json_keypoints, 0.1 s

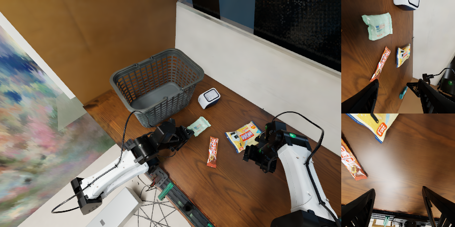R 326 -93 139, -3 -2 -100, 30 -95 1, 73. L 208 188 179, 81 -29 -51, 48 -16 86, 59. Camera -44 64 819, 38 36 -85, 69 -72 0
{"right": {"points": [329.3, -90.8, 259.4, 312.2, -48.1, 139.1, 340.2, -137.1, 139.8]}, "left": {"points": [110.8, 223.1, 239.8, 227.1, 181.8, 212.9, 189.2, 194.7, 144.9]}}

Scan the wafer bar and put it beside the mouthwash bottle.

{"right": {"points": [310.4, -55.9, 268.5, 301.3, -10.3, 148.7, 332.5, -96.6, 148.6]}, "left": {"points": [110.9, 223.1, 239.8, 227.0, 181.9, 212.5, 189.2, 194.6, 145.0]}}
